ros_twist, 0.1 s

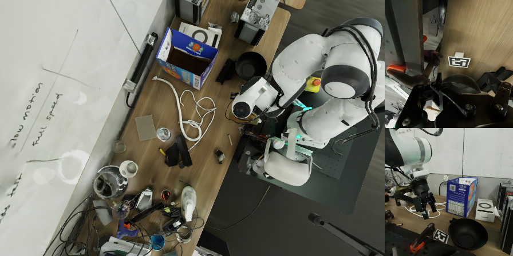R 297 -36 119, -8 -42 -90, 96 21 -19, 87. Camera 441 323 1407, 3 -7 -100, -91 -41 0

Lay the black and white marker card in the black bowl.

twist: {linear: {x: -0.012, y: -0.008, z: -0.019}, angular: {x: -0.01, y: 0.01, z: -0.05}}
gripper: {position: 0.087}
